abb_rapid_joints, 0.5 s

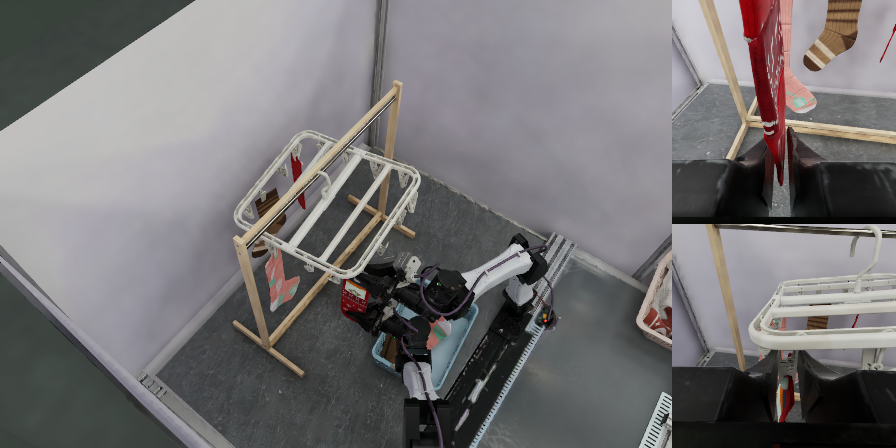R joints 67 105 105 26 59 -25, 326 82 463, 97 11 22, 10 -99 5, 19. L joints -56 88 43 57 -64 12, 339 86 245, 98 15 8, 15 -99 -1, 11. Camera 0 612 1563, 33 -45 -83, -80 -59 0
T_ROB_R: MoveAbsJ [67.1,105.1,104.9,25.7,59.1,-25.2], vmax, fine, tool0;
T_ROB_R: g_MoveTo 18.8;
T_ROB_L: MoveAbsJ [-55.6,87.8,43.3,56.7,-64.0,12.0], vmax, fine, tool0;
T_ROB_L: g_MoveTo 10.8;

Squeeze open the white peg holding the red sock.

T_ROB_R: MoveAbsJ [66.6,100.2,105.7,16.6,55.5,-22.0], vmax, fine, tool0;
T_ROB_R: g_MoveTo 0.0;
T_ROB_L: MoveAbsJ [-58.3,86.0,42.6,52.3,-66.1,11.2], vmax, fine, tool0;
T_ROB_L: g_MoveTo 0.0;
